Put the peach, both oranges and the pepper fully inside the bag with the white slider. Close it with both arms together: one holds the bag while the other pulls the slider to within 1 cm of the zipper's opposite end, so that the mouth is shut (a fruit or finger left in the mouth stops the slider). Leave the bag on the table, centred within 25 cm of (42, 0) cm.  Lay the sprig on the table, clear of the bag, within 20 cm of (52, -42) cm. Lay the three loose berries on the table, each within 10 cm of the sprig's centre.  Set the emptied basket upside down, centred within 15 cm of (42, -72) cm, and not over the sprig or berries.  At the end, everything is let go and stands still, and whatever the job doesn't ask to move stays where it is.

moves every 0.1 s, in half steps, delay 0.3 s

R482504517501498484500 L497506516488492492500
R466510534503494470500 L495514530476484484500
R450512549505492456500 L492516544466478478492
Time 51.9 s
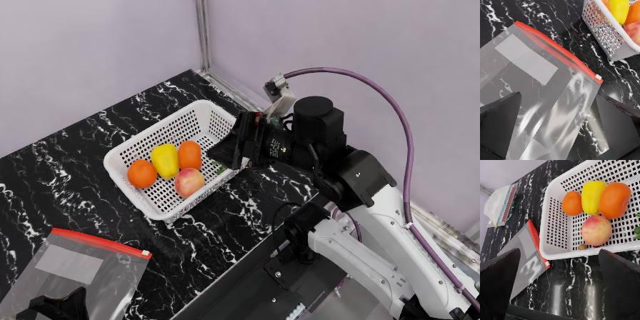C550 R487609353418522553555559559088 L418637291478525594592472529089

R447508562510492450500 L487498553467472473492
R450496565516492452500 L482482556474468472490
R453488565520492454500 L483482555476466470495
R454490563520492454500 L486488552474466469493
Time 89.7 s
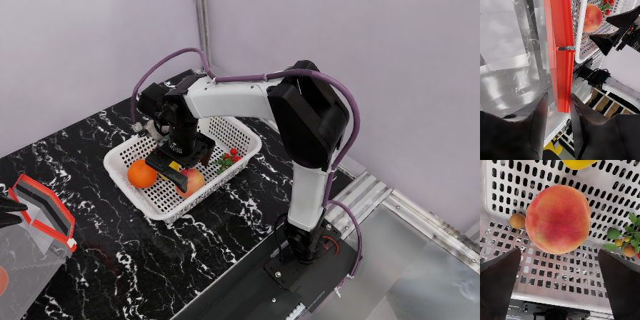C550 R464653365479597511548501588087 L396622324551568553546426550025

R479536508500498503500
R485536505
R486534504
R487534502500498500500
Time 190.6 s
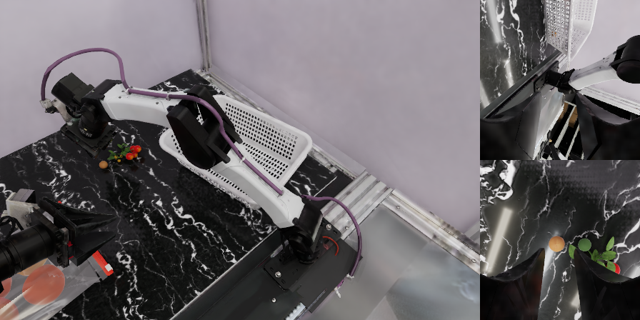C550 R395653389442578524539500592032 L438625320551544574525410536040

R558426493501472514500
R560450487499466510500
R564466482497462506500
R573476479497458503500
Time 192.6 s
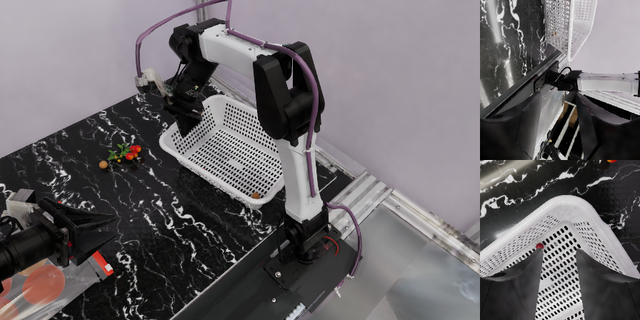C550 R457635390445580476466505594037 L438625320551544574525410536040

R576510487499452504500
R558542493500458506500
R539566492499466504500
R523570486496476502500
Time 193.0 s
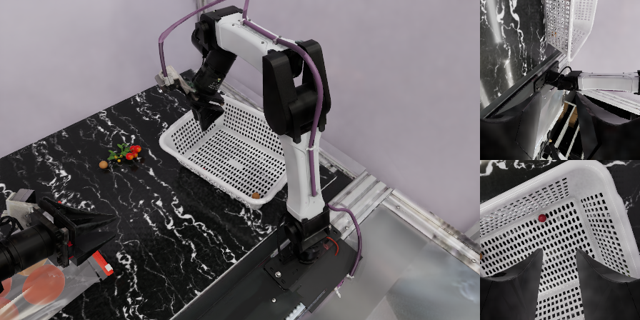C550 R470633392449581470448499585037 L438625320551544574525410536040

R510568482493484499500
R503556481493492499500
R504552474489496498500
R506546473487498496500
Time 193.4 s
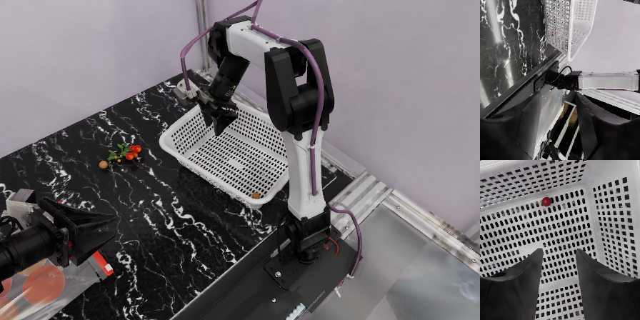C550 R476642393452581465435495576037 L438625320551544574525410536040

R504538474487498496500
R503530476487498496500
R503528473486500495500
R504528471486500495500
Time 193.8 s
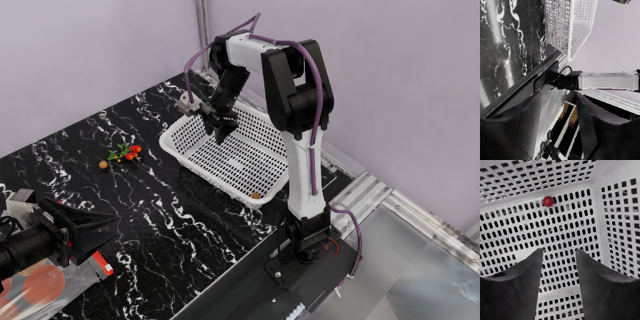C550 R476648392453580464434495575037 L438625320551544574525410536040

R504528469484500494500
R504528469484500494500
R504522469484500494500
R504518469484500494500
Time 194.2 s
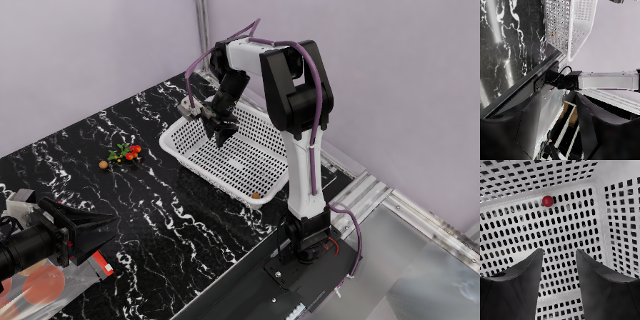C550 R476651392453580464434495575037 L438625320551544574525410536040

R504512471484500494500
R504510471484500494500
R505510470484500494500
R507510471484500494500
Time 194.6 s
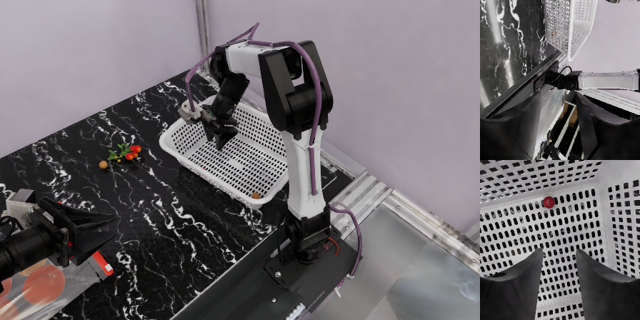C550 R476652391453580464434495575037 L438625320551544574525410536040

R506508473486500495500
R507504474487502496500
R506500478490502496500
R504496487493502499500
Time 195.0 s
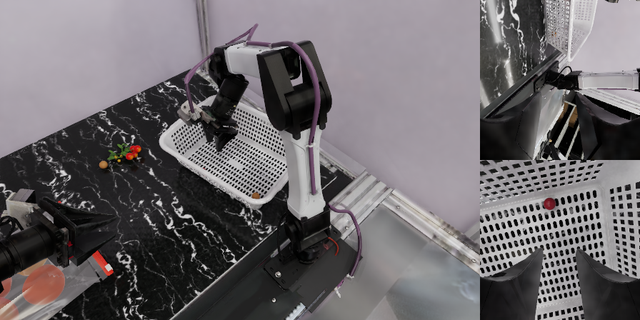C550 R476654390454580462433497574037 L438625320551544574525410536040

R500494494
R497494500
R496496502
R495496503
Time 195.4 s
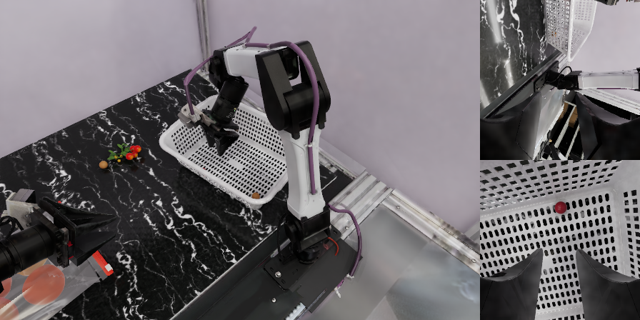C550 R477654388456580458433502575037 L438625320551544574525410536040

R495496503
R496496504
R496496504
R496496504
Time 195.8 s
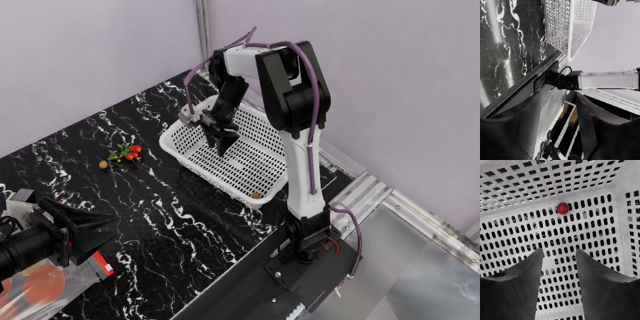C550 R477654387456579458434503575037 L438625320551544574525410536040

R497498506
R499498504
R499498504
R473514503509500505500
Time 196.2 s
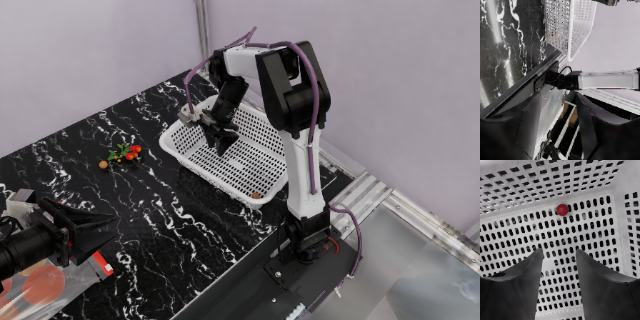C550 R477654387455579458434502575037 L438625320551544574525410536040

R450532501513500509500
R452532500513500509500
R454536485509500505500
R461530484506502505500
R466530481
R476530481503502503500
